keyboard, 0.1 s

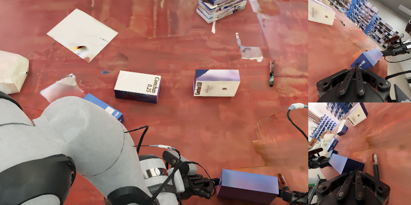R 364 899 307, -62 65 43, 77 61 19, 0. L 185 903 343, 86 43 28, 49 -55 -68, 0. Camera 953, 0 82 58, 100 0 0

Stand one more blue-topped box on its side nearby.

R> d10 r1 L> a10 f1 w3 x1
